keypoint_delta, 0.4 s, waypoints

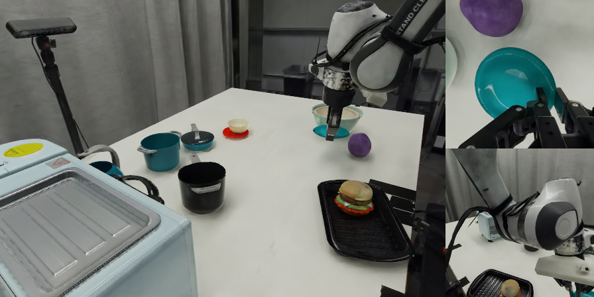R 294 352 757, 8 96 26, -31 27 -91, 15. Camera 445, -1 45 89, 100 3 0

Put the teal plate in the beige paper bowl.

R532446562496505482506496510
